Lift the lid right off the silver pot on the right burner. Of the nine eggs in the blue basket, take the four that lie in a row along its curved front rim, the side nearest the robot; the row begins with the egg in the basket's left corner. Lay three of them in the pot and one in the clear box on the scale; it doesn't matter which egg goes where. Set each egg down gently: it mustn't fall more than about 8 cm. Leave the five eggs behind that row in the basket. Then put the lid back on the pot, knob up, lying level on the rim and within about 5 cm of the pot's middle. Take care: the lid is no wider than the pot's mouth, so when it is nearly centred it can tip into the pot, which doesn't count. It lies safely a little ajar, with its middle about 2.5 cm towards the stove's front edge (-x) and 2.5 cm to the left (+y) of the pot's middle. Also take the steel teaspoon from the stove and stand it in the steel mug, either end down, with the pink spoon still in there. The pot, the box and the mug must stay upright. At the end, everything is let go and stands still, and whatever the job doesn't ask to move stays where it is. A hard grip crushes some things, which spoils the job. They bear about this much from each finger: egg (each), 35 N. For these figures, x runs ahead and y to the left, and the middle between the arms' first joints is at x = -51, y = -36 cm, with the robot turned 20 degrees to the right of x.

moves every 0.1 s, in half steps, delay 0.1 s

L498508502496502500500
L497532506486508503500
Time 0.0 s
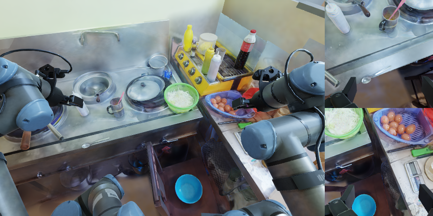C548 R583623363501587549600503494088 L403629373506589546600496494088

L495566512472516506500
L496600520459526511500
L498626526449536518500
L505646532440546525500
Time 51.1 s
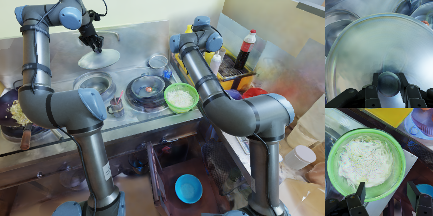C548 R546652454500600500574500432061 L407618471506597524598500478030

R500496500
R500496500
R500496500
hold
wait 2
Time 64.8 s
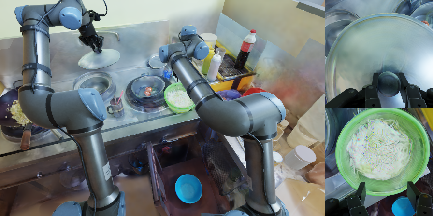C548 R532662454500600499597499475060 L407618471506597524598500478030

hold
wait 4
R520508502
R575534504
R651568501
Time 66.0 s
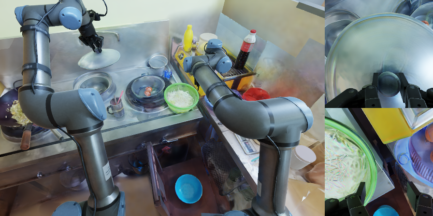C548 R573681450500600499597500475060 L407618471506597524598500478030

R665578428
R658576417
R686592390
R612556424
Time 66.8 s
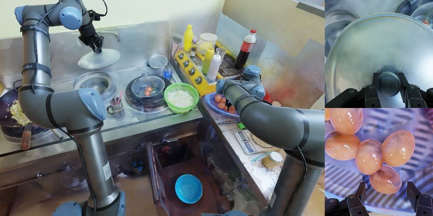C548 R616702429500600499597500475060 L407618471506597524598500478030

hold
R500518500
R496550502
R496566500
R496548500
R498518498
R498506500
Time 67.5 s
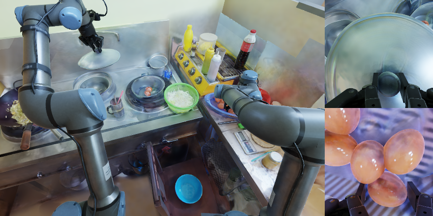C548 R616710429500600499597500475060 L407618471506597524598500478030

R498504500
R498504500
R498504500
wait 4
R500500500502500500465
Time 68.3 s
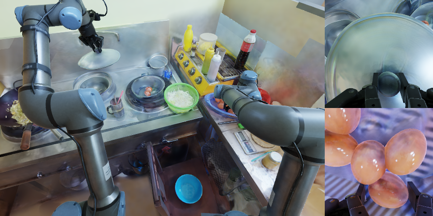C548 R616710429500600499597500475060 L407618471506597524598500478030

R500500500502500500465
R500500498502500500467
R500492498500500500478
R500492500500500500478
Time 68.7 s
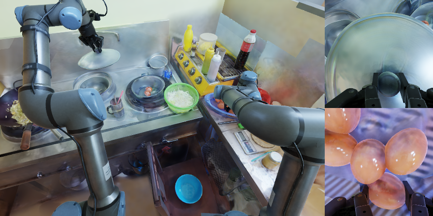C548 R616710429500600500597500475047 L407618471506597524598500478030

R500492500500500500478
R500496502
hold
hold
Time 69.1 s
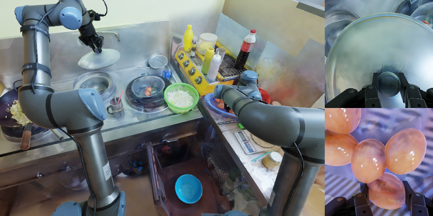C548 R616710429500600500597500475047 L407618471506597524598500478030

hold
R500484500
R500468500
R498440500
R494424502
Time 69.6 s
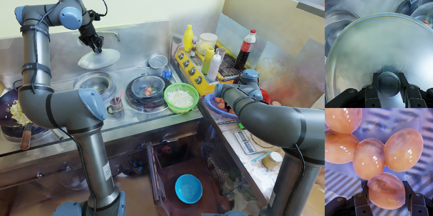C548 R616706428500600500597500475047 L407618471506597524598500478030

R467408513504498502490
R442404523506496501490
R412408531508496503490
R405418536508496503490
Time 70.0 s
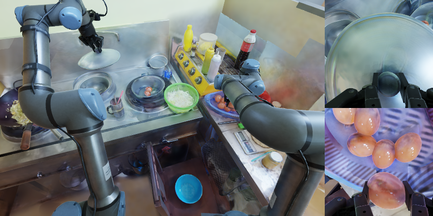C548 R609691431500600502597501476047 L407618471506597524598500478030

R397426537508496503490
R397426539506496503490
R397426537506496501490
R399426537506496503490
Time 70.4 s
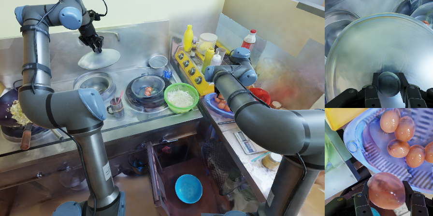C548 R591677438498600506598504478047 L407618471506597524598500478030

R397428537508496501490
R399426537508498503490
R397426537508498503490
R399426537508496503490
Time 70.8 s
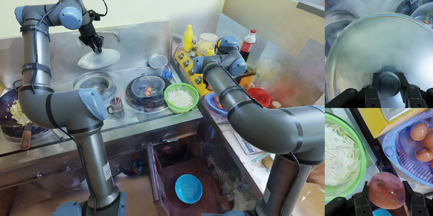C548 R572664444496599511598506481047 L407618471506597524598500478030

R397430539506496501490
R397432539506496501490
R399432539506496501490
R397432537506496503490
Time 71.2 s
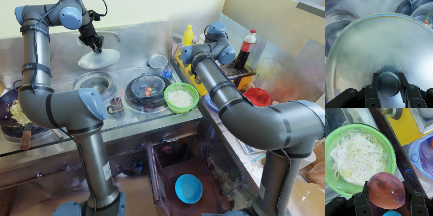C548 R554650451494599516598508483047 L407618471506597524598500478030

R397432537506496503490
R397432537506496503490
R412442531506496501490
R426452528
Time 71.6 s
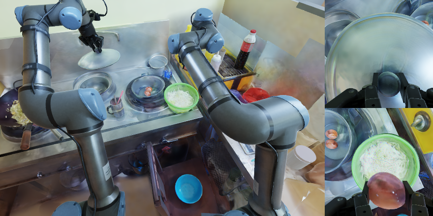C548 R535637457492598520598511486047 L407618471506597524598500478030

R459478515
R483492507
R502506500
hold
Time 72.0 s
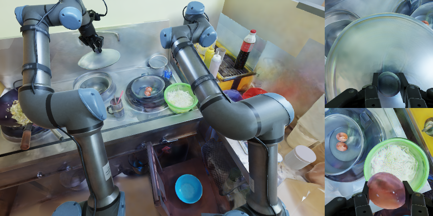C548 R528633460492597521599511487047 L407618471506597524598500478030

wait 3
R483522513
R438580547
R377664585
R322744605
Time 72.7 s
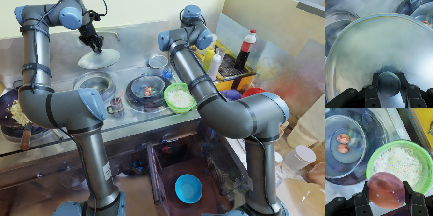C548 R522641465492597521599511487047 L407618471506597524598500478030

R373678569
R358706556
R345740543
R362712534
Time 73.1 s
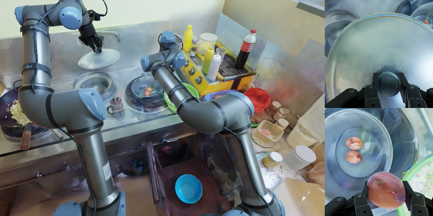C548 R495678479492597521599511487047 L407618471506597524598500478030

R385694514
R400674502
R397680497
R453584496
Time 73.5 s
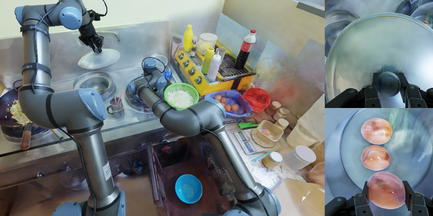C548 R472716482492597521599511487047 L407618471506597524598500478030

R490524499
R500504500
R500504498
R500504498
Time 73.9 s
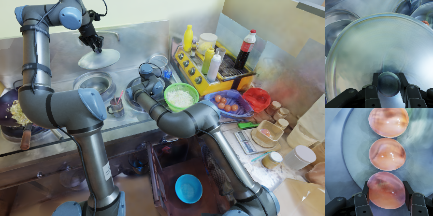C548 R469722482492597521599511487047 L407618471506597524598500478030

R500504498
R500504498
hold
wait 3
R500500500500500500514
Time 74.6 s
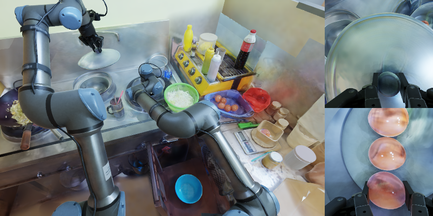C548 R469722481492597521599511487047 L407618471506597524598500478030

R500500500500500500508
R500500500500500500508
hold
hold
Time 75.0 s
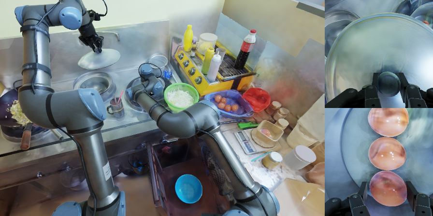C548 R469722481492597521599511487055 L407618471506597524598500478030

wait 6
R502486498
R502472498
R503442494
R503418494
